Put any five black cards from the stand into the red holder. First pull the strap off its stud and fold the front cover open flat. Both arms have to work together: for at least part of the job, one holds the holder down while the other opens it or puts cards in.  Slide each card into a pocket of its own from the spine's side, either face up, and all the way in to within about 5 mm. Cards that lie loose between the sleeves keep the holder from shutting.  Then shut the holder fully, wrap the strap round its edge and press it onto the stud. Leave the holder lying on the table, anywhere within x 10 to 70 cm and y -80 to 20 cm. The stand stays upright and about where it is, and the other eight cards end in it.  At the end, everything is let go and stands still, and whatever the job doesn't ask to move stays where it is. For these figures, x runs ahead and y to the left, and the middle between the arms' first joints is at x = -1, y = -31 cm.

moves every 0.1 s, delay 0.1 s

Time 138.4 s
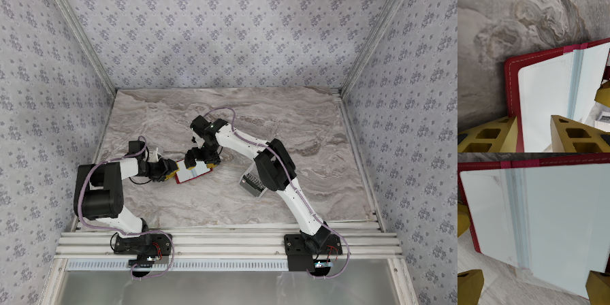C560 R471729363458589481583546530075 L450733362565570529565429527022

R470459487495497522495 L499506494497500502500
R471461487496496520495 L499506494497500502500
R483468493498498513495 L499506495497500502500
R493474501499500508495 L499506494497500502500
R496477505500501505495 L498506494497500502500
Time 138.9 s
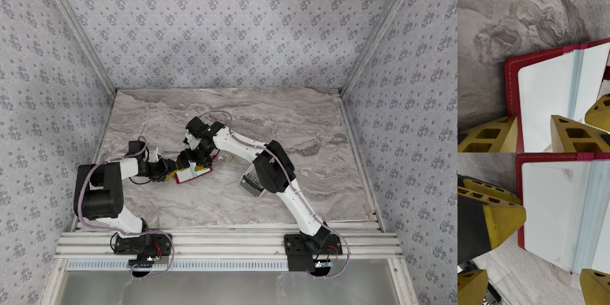C560 R461724358444579474573562530067 L450733362565570529565429527022

R497479507500502504495 L499506495497500502500
R497480507501502504495 L499506494497500502500
R500483505500501503495 L499506495497500502500
R501485505 L499506494497500502500
R502485505 L498506494497500502500
